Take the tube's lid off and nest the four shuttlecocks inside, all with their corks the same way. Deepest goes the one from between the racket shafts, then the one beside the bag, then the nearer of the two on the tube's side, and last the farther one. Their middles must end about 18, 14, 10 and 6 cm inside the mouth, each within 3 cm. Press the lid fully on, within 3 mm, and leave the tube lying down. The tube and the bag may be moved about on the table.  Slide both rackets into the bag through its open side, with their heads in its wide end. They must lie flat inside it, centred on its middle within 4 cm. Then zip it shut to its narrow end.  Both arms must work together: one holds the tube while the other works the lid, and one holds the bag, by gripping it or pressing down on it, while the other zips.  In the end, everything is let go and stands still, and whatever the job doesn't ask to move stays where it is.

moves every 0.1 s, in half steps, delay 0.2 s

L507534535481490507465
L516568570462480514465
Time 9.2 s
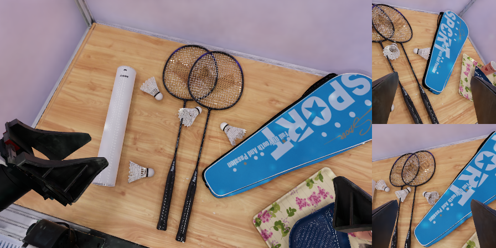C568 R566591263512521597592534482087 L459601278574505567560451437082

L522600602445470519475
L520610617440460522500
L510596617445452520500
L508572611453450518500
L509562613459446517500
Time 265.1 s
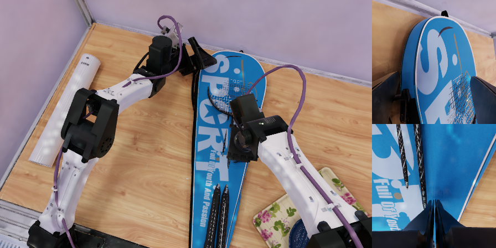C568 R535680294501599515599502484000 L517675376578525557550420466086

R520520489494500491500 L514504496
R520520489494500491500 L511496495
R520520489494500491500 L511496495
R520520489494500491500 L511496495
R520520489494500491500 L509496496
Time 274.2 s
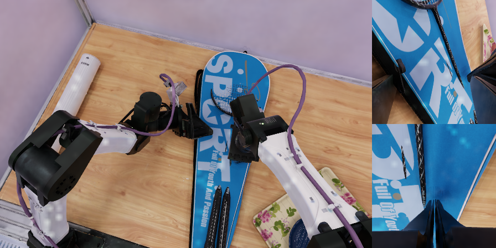C568 R536679293504599514599499483000 L514676314593527524536420451086

R508522492493500498500 L510492444500502494500
R508522492493498498500 L510492444500502494500
R508522492493498498500 L511492446498502494500
R508522492493498498500 L511492446498502494500
R508522492493500498500 L511492446498502494500
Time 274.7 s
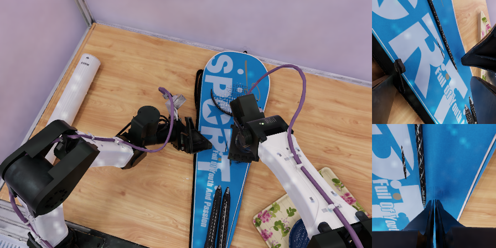C568 R536679293504599514599499483000 L513676303593527523535421450086

R508522492493500498500 L511490446498502494500
R508522492493500498500 L510490444498502494500
R508522492493498498500 L511490446498502492500
R508522492493498498500 L509490446500500492500
R508522492493498498500 L509490446500500492500
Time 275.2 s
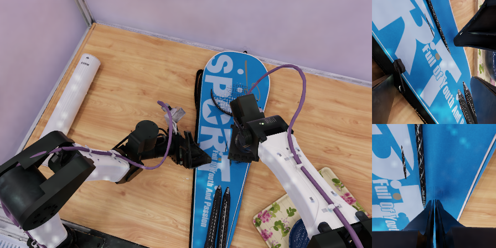C568 R536679293504599514599499483000 L512676293593528522536421450086

R508522492493500498500 L509490446500500492500
R508522492493500498500 L509490448498500492500
R508522492493498498500 L510490450498500492500
R508522492493498498500 L512490466498500492500
R508522492493498498500 L512490468498500492500
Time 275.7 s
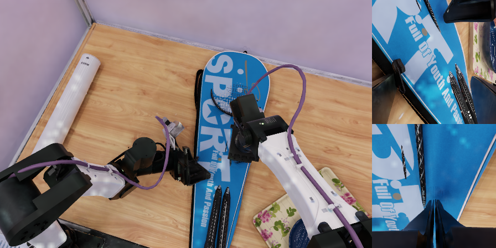C568 R536679293504599514599499483000 L511676282594528522535421449086

R508522492493500498500 L511490470498500492500
R508522492493500498500 L512490466498500492500
R508522492493500498500 L512490474498500492500
R508522492493498498500 L511490480498500492500
R508522492493498498500 L512490482498500492500
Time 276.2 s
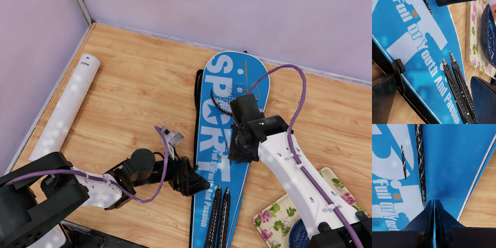C568 R536679293504599514599499483000 L511676276594528521535422449086

R508522492493498498500 L511490480498500492500
R508522492493500498500 L511490479498500492500
R508522492493500498500 L511490479498500492500
R508522492493498498500 L512490482498500492500
R508522492493498498500 L513490488498500492500
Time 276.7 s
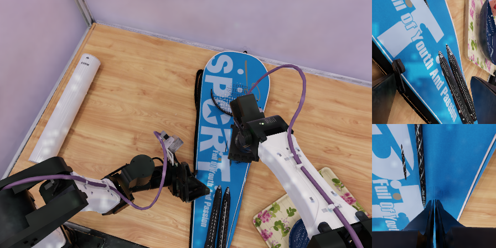C568 R536679293504599514599499483000 L511676273594528521535422449086

R508522492493498498500 L513490495498500492500
R508522492493500498500 L514490496498500492500
R508522492493500498500 L514490496498500492500
R508522492493498498500 L514490496498500492500
R508522492493498498500 L512490497500500492500
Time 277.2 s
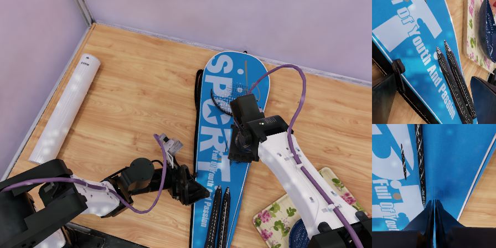C568 R536680293504599514599498483000 L511676272594528521535421449086

R508522492494498500500 L510490499500500494500
R506522492494498500500 L509490502502500493500
R504522493494498500500 L507492502
R504522493494498500500 L507492502
R502520493494498502500 L505492503
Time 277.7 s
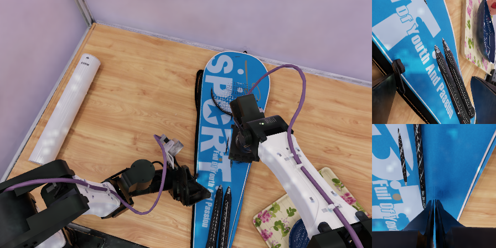C568 R537680293506599514599497483000 L512676271594527521534420450087

R502522491494498502500 L505492503
R500522492494498502500 L503492503
R500522492494498502500 L503492503
R500522492492498502500 L503492503
R500522492494498502500 L503494503
R500520492494498502500 L503494503
R500520492494498502500 L503494503
R500522492494498502500 L503494503
R500522492494498502500 L503494503
R500522492492498502500 L503494503
R500522492494498502500 L505492495
R500520492494498502500 L507490486
R500522492494498502500 L507490478502498499500
R500522492493498504500 L505488472501496498500
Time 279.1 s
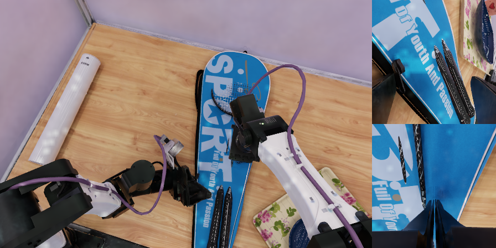C568 R537680293506599514598496483000 L512676271594526521533420450087

R496522493493498506500 L502488468
R492522494494496508500 L497486466499494498500
R488522495494496508500 L494486462498492499500
R488522495494496510500 L491486459498492499500
R486522495494498510500 L491486459497492497500
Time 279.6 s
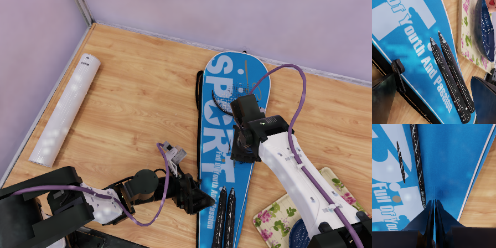C568 R539680293509599514598494483000 L514676264594526522535422449087

R486522495494498510500 L492486461497490497500
R486522495494498510500 L491486459497490497500
R486522495494498510500 L491486459497488497500
R486522495494496510500 L489486459497488495500
R484522496494496510500 L488486464497488495500
